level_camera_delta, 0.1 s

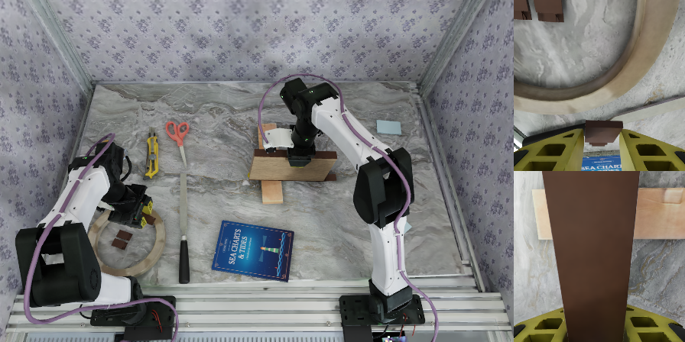R 102 844 518, -13 99 -1, -5 0 100, 22. L -290 881 362, 23 97 -2, 25 -4 97, 21. Camera 971, 0 87 49, 100 0 0

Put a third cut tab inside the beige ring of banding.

R500500500500500500478 L469515471498509510479
